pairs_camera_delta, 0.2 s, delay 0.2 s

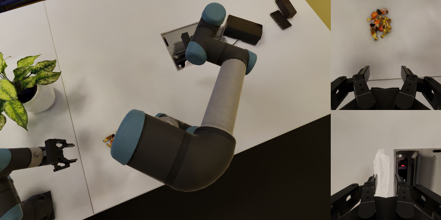R 147 -271 822, -5 16 99, -35 -93 13, 32. L -440 204 776, 36 15 92, 31 91 -27, 60. Camera 941, 0 -28 -96

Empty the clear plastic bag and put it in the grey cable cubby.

R: position x=+8 y=-6 z=+3 rotation rx=+0.3 ry=-0.2 rz=-0.3 grip=-32 | L: position x=+0 y=+0 z=+0 rotation rx=-0.1 ry=+0.0 rz=+0.1 grip=+1
